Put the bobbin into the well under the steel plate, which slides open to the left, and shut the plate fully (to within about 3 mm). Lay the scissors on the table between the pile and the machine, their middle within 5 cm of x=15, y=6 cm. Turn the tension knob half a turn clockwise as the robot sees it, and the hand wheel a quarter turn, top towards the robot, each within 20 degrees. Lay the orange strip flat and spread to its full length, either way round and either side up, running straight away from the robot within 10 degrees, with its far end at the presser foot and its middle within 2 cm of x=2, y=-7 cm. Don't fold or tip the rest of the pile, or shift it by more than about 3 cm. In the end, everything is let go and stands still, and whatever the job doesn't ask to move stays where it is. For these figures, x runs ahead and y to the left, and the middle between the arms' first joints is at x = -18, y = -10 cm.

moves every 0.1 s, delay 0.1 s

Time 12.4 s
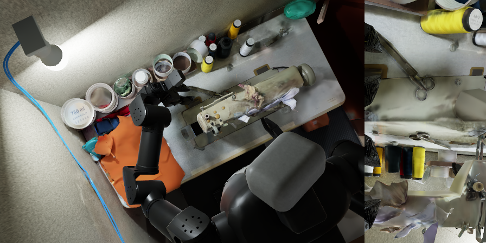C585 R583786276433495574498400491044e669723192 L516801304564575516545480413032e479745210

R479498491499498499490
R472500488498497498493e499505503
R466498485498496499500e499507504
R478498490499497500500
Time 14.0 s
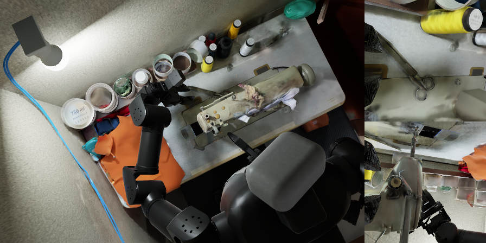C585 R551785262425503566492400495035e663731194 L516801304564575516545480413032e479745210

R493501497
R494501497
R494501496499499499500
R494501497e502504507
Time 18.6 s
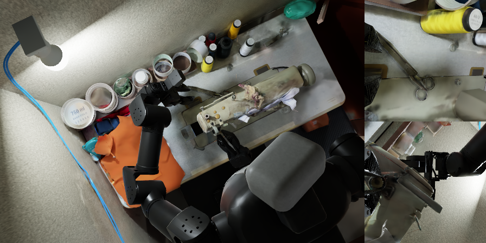C585 R543785264438467572573443537018e648752215 L516801304564575516545480413032e479745210

R500500500492500516500
R500500500492500516500
R500500500492500517500
R500500500492500517500
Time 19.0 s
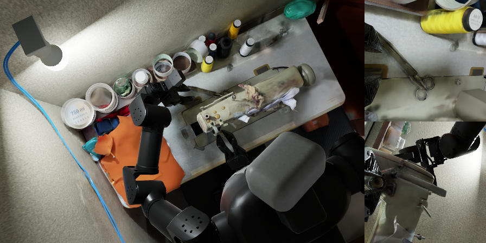C585 R543785264448462576585469542018e639756219 L516801304564575516545480413032e479745210

R500500500493500515500
R500500500494500514500
R500500500496500508514
R500500500499500502511
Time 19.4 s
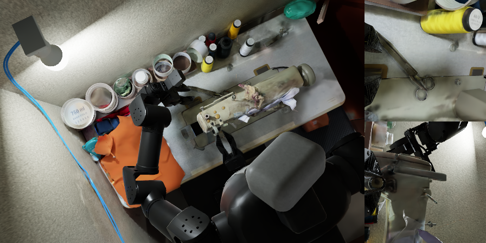C585 R543785264455460580589489544019e631758222 L516801304564575516545480413032e479745210

R500500500500500500509
hold
hold
hold
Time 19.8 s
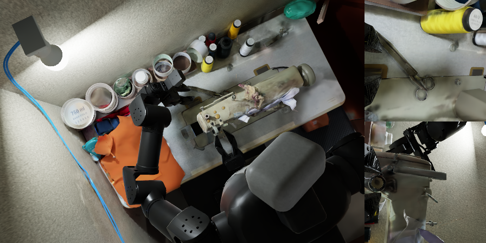C585 R543785264455460580589489544028e632758222 L516801304564575516545480413032e479745210

hold
R500500500503500494500
R500500500506500488500
R503501500507501485500
R503500500507501485500
R503499500507500484500
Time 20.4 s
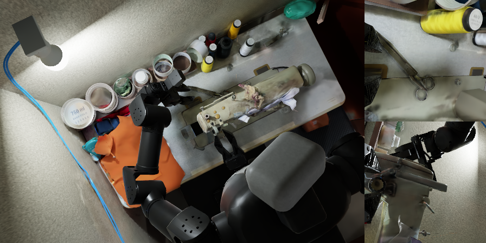C585 R542785264448461576585470542028e638757220 L516801304564575516545480413032e479745210

R503500500508500484500
R503500499508501484500
R502499500508501484500
R502499499507500484500
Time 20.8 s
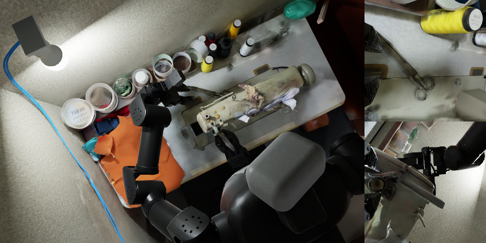C585 R542785264439466571573443536028e648753216 L516801304564575516545480413032e479745210

R502500500507500484500
R502499500508500484500
R502499500508501484500
R503499500508501485500
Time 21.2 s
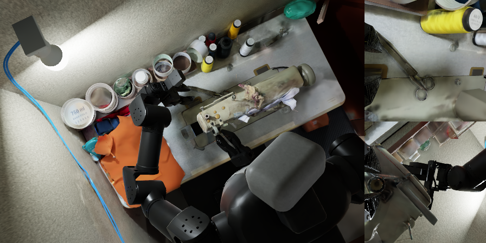C585 R542786264431474568557423528028e654749213 L516801304564575516545480413032e479745210

R502499499507500485500e515491498
R502500500507500484500e514491498
R500499498508500484500
R501499498508500484500
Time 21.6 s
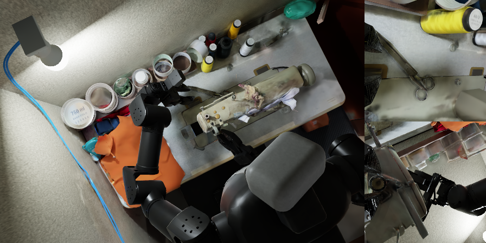C585 R542786264426483565537409518028e659745211 L516801304564575516545480413032e479745210

R501499498507500484500
R501500498507500484500
R501500498507500485500
R501500499507500485500
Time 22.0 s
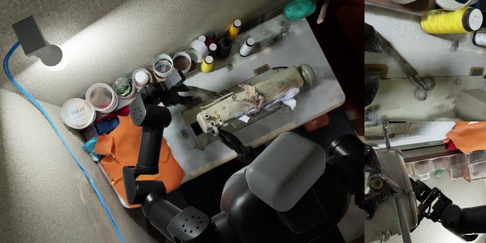C585 R543786264423493564514401507028e662742208 L516801304564575516545480413032e479745210

R501499498508500484500
R501499498507500485500
R501500498506500487500
R501500499503500493494
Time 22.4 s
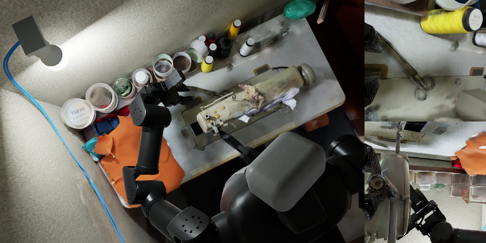C585 R542786264423503564492400496028e663740207 L516801304564575516545480413032e479745210

R501500499500501498494
R501501499500501500488
R500500499500500500488
R501501500500500500489
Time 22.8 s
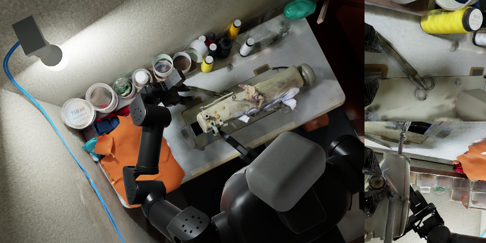C585 R543786264423504564491401495019e663740206 L516801304564575516545480413032e479745210

R501501500500500500492
R500501500500500500494
R500500500500500500494
R500500500500500500504
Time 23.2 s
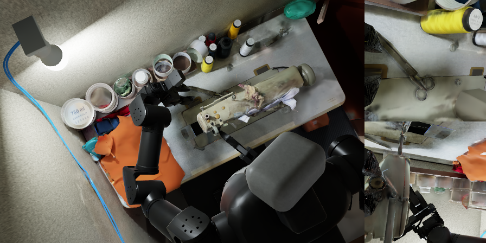C585 R543786264423504564491401495018e663740206 L516801304564575516545480413032e479745210

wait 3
R500500500497500506500
R500500500494500511500
R500500500493500514500
R500500500493500516500
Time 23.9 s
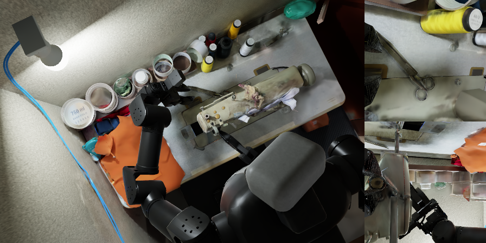C585 R543786264423499564502400501018e663741207 L516801304564575516545480413032e479745210

R500500500492500516500
R500500500492500516500
R500500500493500516500
R500500500493499516500
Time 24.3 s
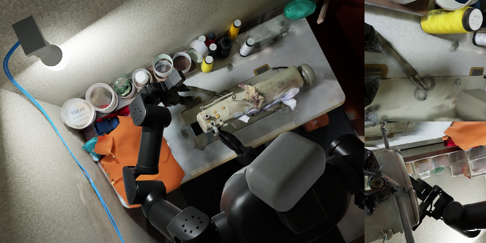C585 R543785264425489565526404513018e661743209 L516801304564575516545480413032e479745210

R500500500492499516500
R500500500492500516500
R500500500493500516500
R500500500493500516500
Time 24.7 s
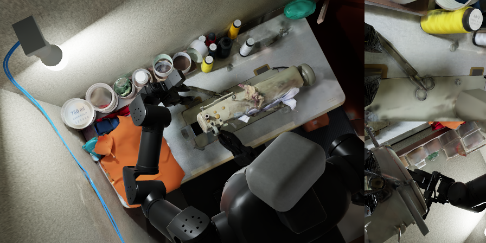C585 R543785264429479567548415524018e658747212 L516801304564575516545480413032e479745210

R500500500492500516500
R500500500492500516500
R500500500493500516500
R500500500493500516500
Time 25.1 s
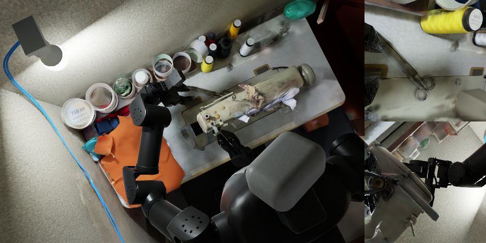C585 R543785264436469570568435534018e651751216 L516801304564575516545480413032e479745210

R500500500492500516500
R500500500492500516500
R500500500492500516500
R500500500492500516500
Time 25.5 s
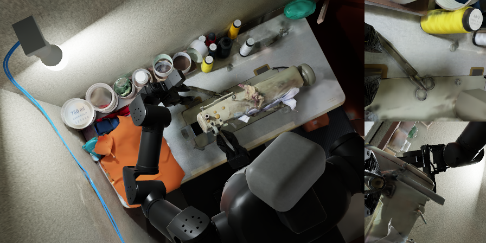C585 R543785264443464574579454540018e645754218 L516801304564575516545480413032e479745210

R500500500492500517500
R500500500492500517500
R500500500493500515500
R500500500494500513500
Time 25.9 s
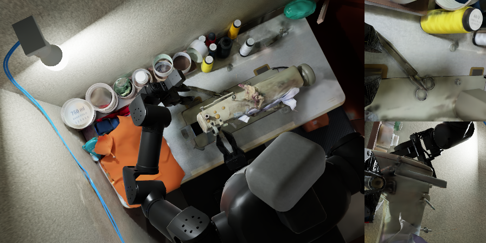C585 R543785264453460579588482544018e635758222 L516801304564575516545480413032e479745210

R500500500497500507517
R500500500499500502517
R499500500500499501513
R499499500500499501505
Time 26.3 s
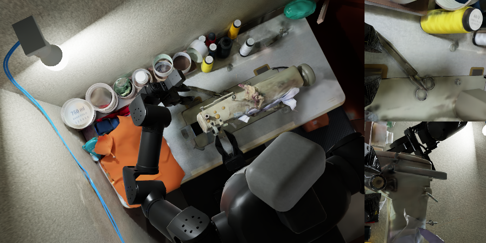C585 R544785264455460580589488544030e631759223 L516801304564575516545480413032e479745210

R498499500
R498499500
hold
R504504492
R509508484
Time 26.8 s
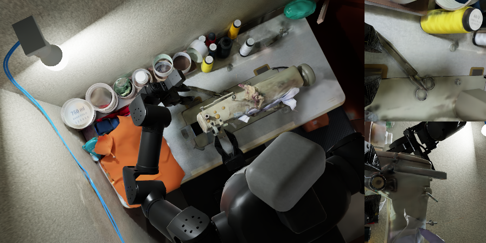C585 R544786263456459580589489544033e632758223 L516801304564575516545480413032e479745210

R521508489
R535509501
R528506504
R526503508
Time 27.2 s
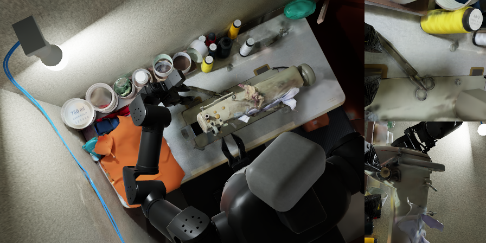C585 R553788261455460579589488545033e635757220 L516801304564575516545480413032e479745210

R529500511
R536502514
R522501508
R519500507
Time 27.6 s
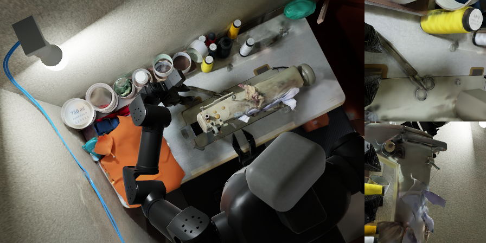C585 R564788265455459579589488545033e642756220 L516801304564575516545480413032e479745210

R519500507e509496494
R522501508e509495494
R519502507
R515501506
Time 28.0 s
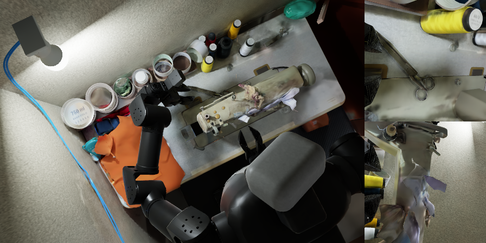C585 R571788268455459580589489545033e645755220 L516801304564575516545480413032e479745210

R508501503
R507500502
R508500502e500498492
R509501503e500498491
